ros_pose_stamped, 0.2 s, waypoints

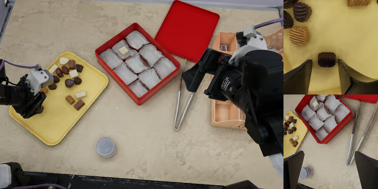R 282 -177 263, 76 34 -56, 8 -90 -43, 87. L 261 324 27, 35 -34 -87, -71 -70 -1, 46. Camera -3 -43 808, 38 2 -92, 7 -100 1
right_pose: {position: {x: 0.2819, y: -0.1770, z: 0.2628}, orientation: {x: -0.880, y: 0.058, z: -0.418, w: 0.218}}
right_gripper: {position: 0.0866}
left_pose: {position: {x: 0.2607, y: 0.3244, z: 0.0265}, orientation: {x: 0.892, y: -0.375, z: 0.233, w: 0.093}}
left_gripper: {position: 0.0464}

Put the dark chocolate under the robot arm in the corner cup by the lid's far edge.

right_pose: {position: {x: 0.2820, y: -0.1770, z: 0.2630}, orientation: {x: -0.880, y: 0.058, z: -0.418, w: 0.218}}
left_pose: {position: {x: 0.2596, y: 0.3229, z: 0.0247}, orientation: {x: 0.894, y: -0.374, z: 0.228, w: 0.098}}
left_gripper: {position: 0.0466}
